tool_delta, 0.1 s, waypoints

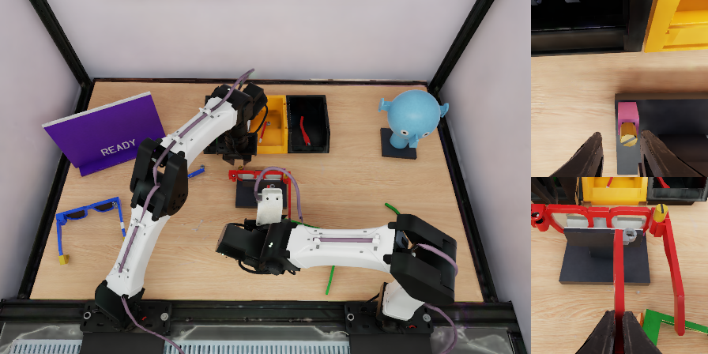R 17 833 378, 3 61 79, 100 -5 0, 6. L -61 891 563, 0 100 0, 100 0 -3, 25. Camera 964, 1 87 50, 100 -1 0

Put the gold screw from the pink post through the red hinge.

R489447521499507507494 L495500494501499499501
